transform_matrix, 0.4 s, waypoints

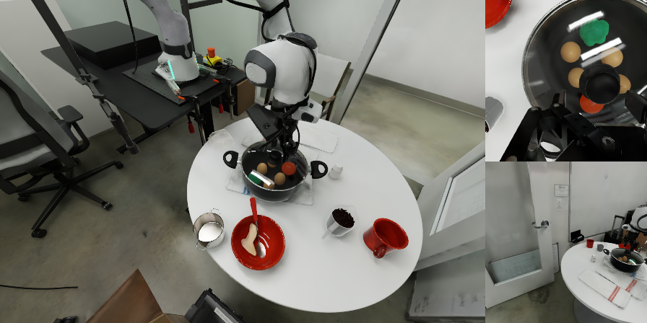R 604 -124 169, 1 -1 -100, -85 53 -2, 72. Camera 775 -556 631, -40 53 -75, 79 61 1
matrix: -0.531 -0.847 0.012 0.604 -0.847 0.531 -0.014 -0.124 0.005 -0.017 -1.000 0.169; gripper: 0.072

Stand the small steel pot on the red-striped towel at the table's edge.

matrix: -0.513 -0.858 0.003 0.586 -0.858 0.513 -0.003 -0.156 0.001 -0.004 -1.000 0.204; gripper: 0.030
